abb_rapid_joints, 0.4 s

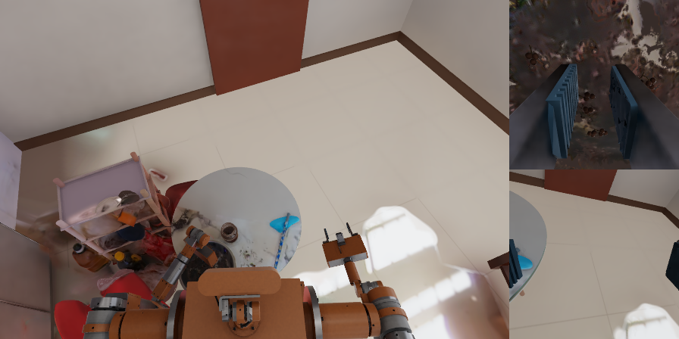R joints 70 -69 -85 -119 14 29 -9, 391 -382 258, 94 2 -35, 13 -95 29, 88. L joints -93 -94 124 -98 -6 107 4, 337 216 47, -14 -6 -99, -63 -76 13, 19. Camera -81 -42 1470, 55 1 -83, -3 -100 -2
T_ROB_R: MoveAbsJ [69.9,-69.3,-84.7,-118.7,13.5,29.5,-9.3], vmax, fine, tool0;
T_ROB_R: g_MoveTo 88.0;
T_ROB_L: MoveAbsJ [-93.2,-93.9,123.9,-97.7,-6.3,106.8,4.1], vmax, fine, tool0;
T_ROB_L: g_MoveTo 19.1;

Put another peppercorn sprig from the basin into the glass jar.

T_ROB_L: MoveAbsJ [-92.2,-92.9,123.3,-98.0,-7.3,106.1,9.6], vmax, fine, tool0;
T_ROB_L: g_MoveTo 18.7;
